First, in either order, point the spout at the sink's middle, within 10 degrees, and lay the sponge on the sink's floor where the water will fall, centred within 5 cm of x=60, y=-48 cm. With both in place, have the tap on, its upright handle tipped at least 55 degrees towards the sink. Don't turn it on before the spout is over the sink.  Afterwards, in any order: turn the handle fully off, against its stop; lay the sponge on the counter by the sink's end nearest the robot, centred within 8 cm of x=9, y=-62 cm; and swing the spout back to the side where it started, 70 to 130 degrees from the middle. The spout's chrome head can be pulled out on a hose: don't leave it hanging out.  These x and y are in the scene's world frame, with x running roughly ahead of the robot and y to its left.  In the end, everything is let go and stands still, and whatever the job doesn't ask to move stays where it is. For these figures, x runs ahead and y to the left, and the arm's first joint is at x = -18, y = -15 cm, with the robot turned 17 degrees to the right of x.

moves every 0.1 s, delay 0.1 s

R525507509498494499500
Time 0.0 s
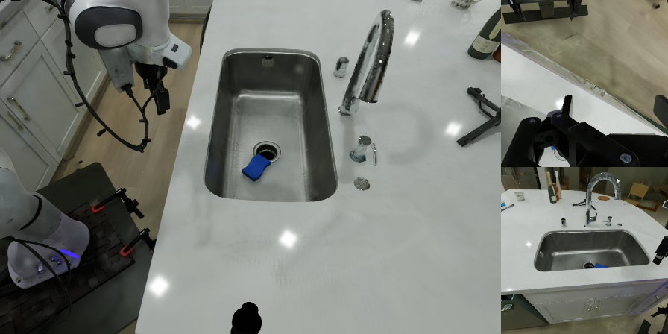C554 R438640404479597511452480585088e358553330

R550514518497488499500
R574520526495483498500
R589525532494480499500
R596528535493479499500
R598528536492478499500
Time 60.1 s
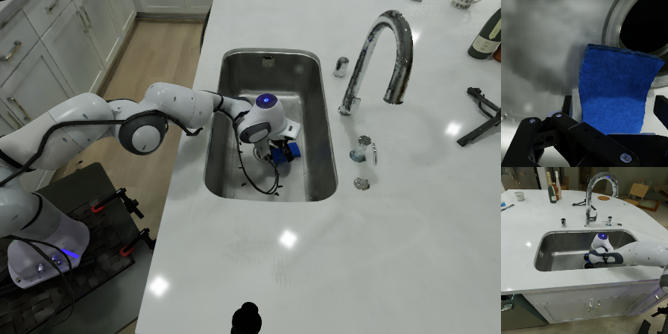C554 R541747443529595512465499594088e427640385

hold
R499500499500500500460
R499500499500500500460
R499500499500500500460
R499500499500500500460
R499500499500500500460
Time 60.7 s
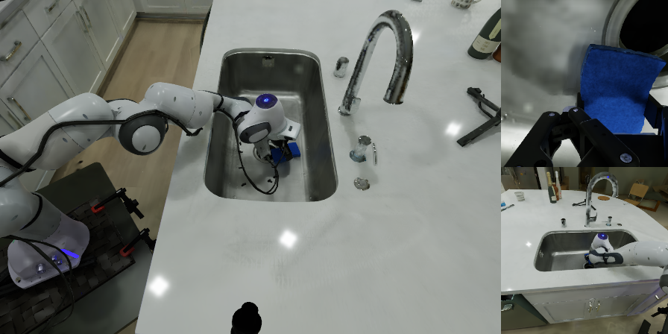C554 R541747443529595512465499594059e427640385

R499500499500500500460
R499500499500500500460
R499500499500500500460
hold
hold
hold
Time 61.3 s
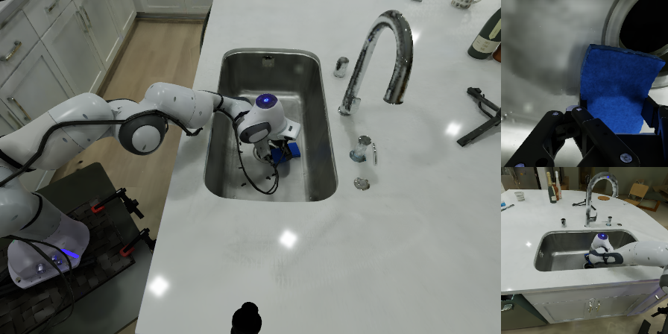C554 R541747443529595512465499594059e427640385

hold
hold
hold
hold
hold
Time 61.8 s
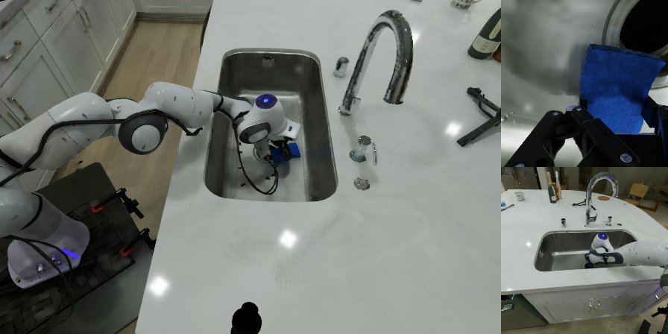C554 R541747443529595512465499594059e427638386

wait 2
R496479497
R492458494
R487439490
R483425488
R478420479499500502490
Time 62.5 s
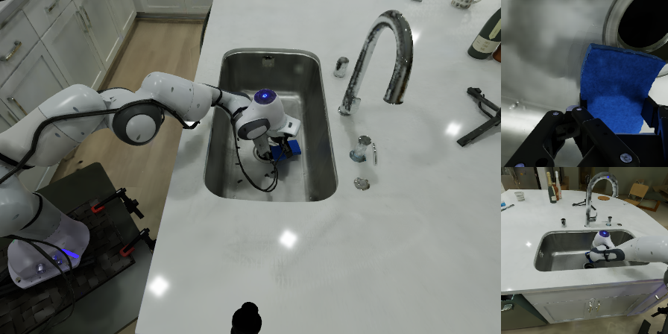C554 R540736442530595512465499594059e425626386

R476420470
R474424456498501503490
R474427446498502504490
R474430436497502505490
R473432431497503506490
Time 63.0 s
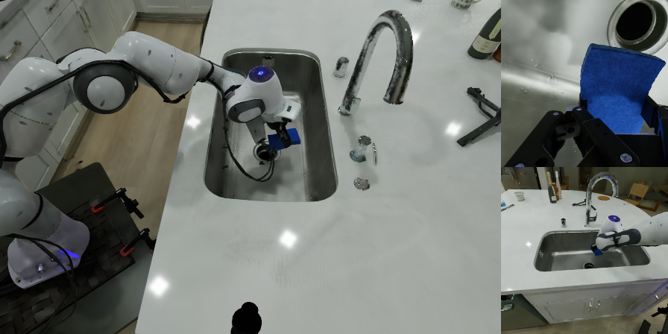C554 R534707427527596510468499595059e417597382

R473433429497503507490
R474433429497503506490
R475433429497502506490
R475434429497502505490
R475439428498502505490
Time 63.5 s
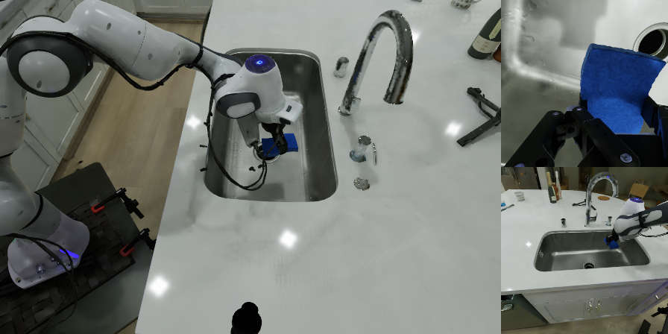C554 R526688403521598507472499596059e408577371

R476443426498502504490
R476449424498502503490
R476454422498502503490
R475462421
R475468420
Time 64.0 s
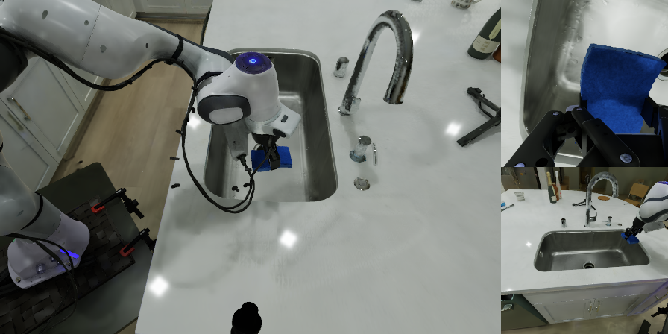C554 R516673376516599504475500597059e398564355

R476476419
R476482418
R477486418
R480488418
R484492422499500497490
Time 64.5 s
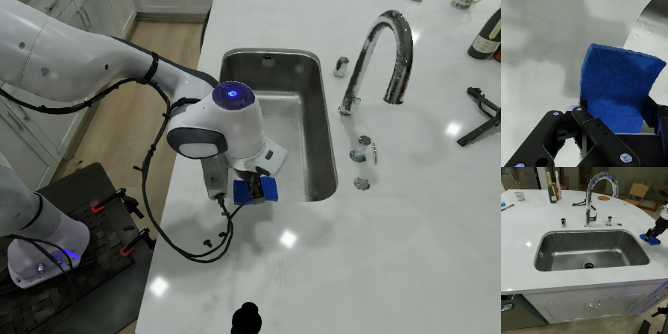C554 R504671346512599504475499597059e388557341

R487496426499501496490
R494505442499501496490
R500513456499500496490
R508520472498500496490
R514524482498501496490
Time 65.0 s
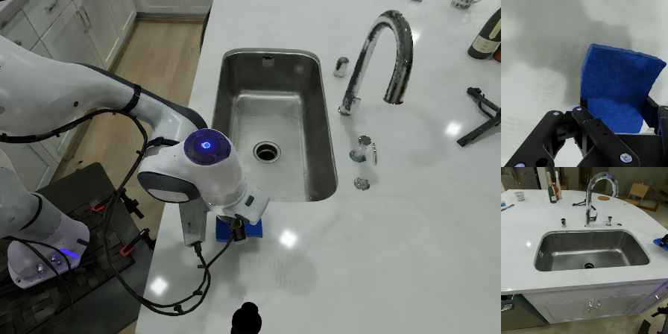C554 R495678329512599506475497597058e385556334

R519522485497501496490
R522518485497502496490
R523508486497502496490
R523499486497501496490
R522496485497501497490
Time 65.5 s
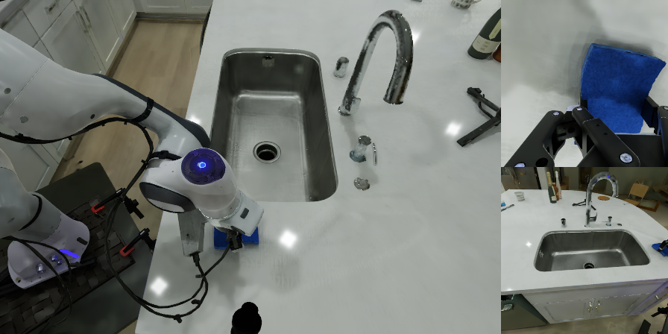C554 R494686329513599507474497597058e388557337

R522496485497502497490
R522496485497502497490
R522495485496502497490
R520496486496501498490
R515497490497501499490
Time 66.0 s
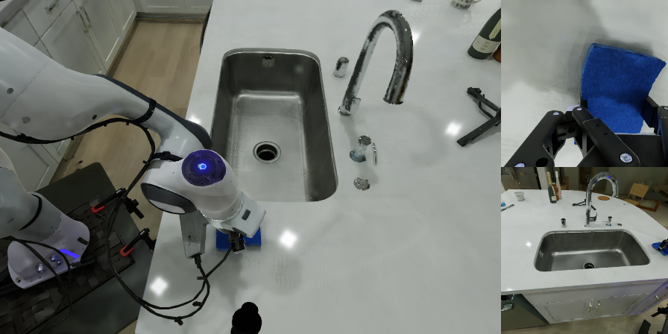C554 R497685326514599505475498597058e390558338

R510498494
R505498498
R501498501
R498498502
R497497503
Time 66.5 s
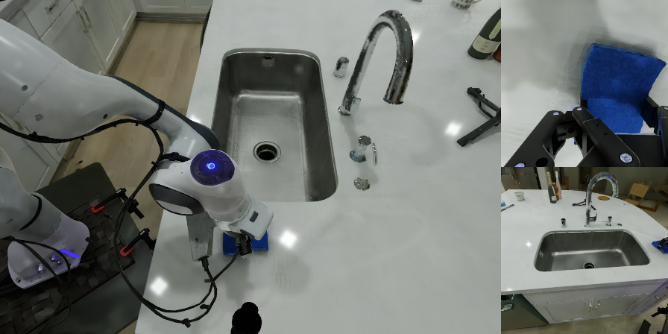C554 R500685324515599502476501597058e392559340

R497497503
R497497503
R497497503
R497497503
R497497503
R497497503
R497498503
R498499502
R498500501
hold
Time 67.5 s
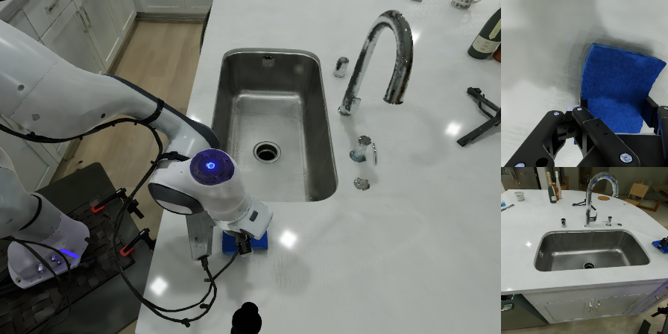C554 R499684325515599504476500597058e392558339

hold
hold
hold
hold
R500500500500500499531
R501500500500500499531
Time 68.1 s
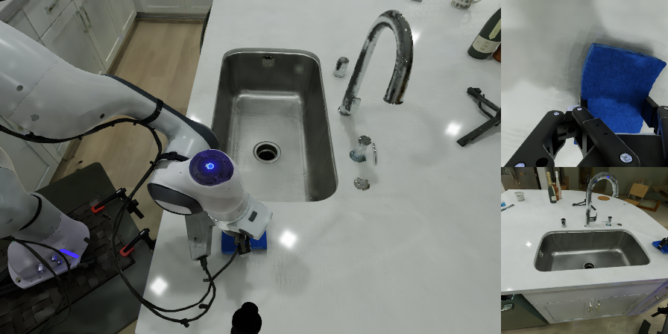C554 R499685325514599504476500597058e391558339

R501500500500500499531
R502500500500500499522
R501500500500500499512
hold
hold
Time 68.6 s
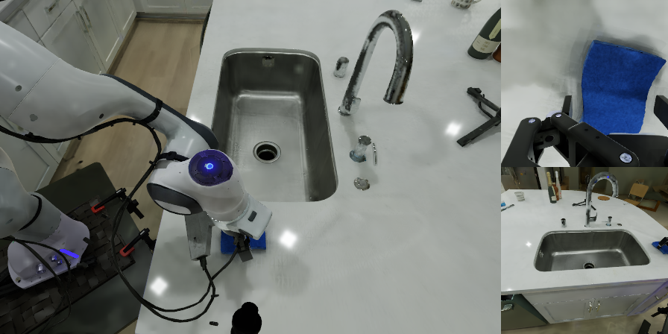C554 R499685325515599504476500597089e391558339

hold
hold
hold
hold
hold
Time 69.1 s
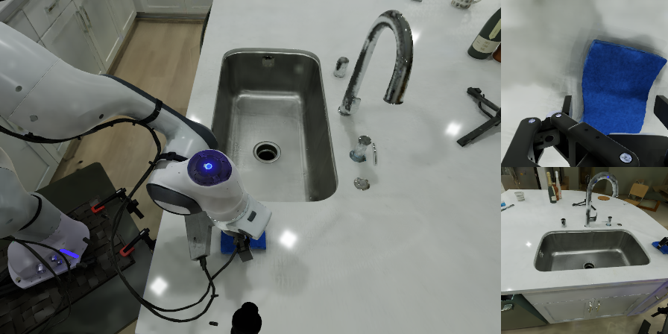C554 R499685325515599504476500597089e390558338

hold
R500482499
R500463499
R500446499
R498436499
R496433498
R495434497499502503500
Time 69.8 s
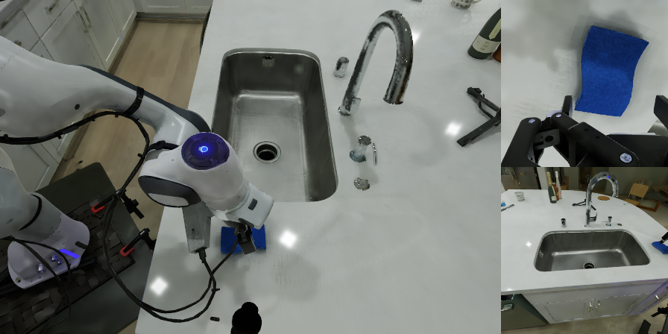C554 R500669326518598505474500597089e383556332

R495454496499502503500
R496474496498502503500
R496491496497502503500
R497499496496502504500
R498501496496502504500
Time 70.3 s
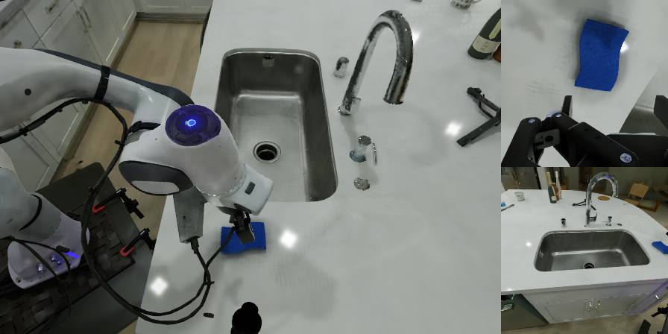C554 R500657326519598507474498597089e375554326

R498501496496502504500
R500500496497502503500
R502500496498501502500
R503500497
R503501497
